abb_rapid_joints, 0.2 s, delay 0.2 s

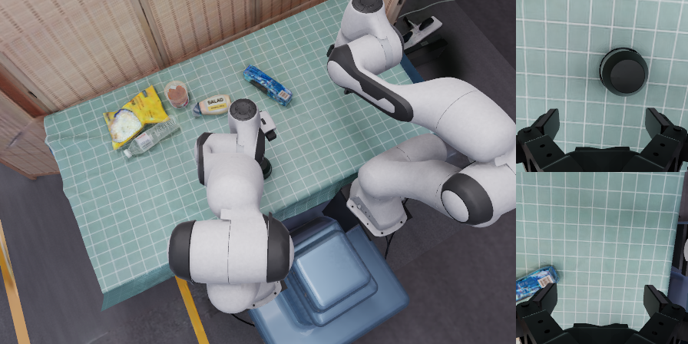R joints 0 -41 -1 -154 0 112 45, 322 -256 309, -2 0 -100, -100 2 2, 85. L joints -30 -19 1 -166 0 147 15, 300 77 147, 0 -1 -100, -100 -2 0, 85. Camera -103 253 1368, 26 -14 -96, -47 -88 0
T_ROB_R: MoveAbsJ [-0.4,-41.4,-0.7,-154.4,-0.2,112.0,45.5], vmax, fine, tool0;
T_ROB_R: g_MoveTo 84.9;
T_ROB_L: MoveAbsJ [-30.3,-19.5,0.5,-165.6,-0.5,146.8,14.6], vmax, fine, tool0;
T_ROB_L: g_MoveTo 84.9;

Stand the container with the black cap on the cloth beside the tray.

T_ROB_L: MoveAbsJ [-37.0,-12.0,-0.1,-168.4,0.1,156.6,5.8], vmax, fine, tool0;
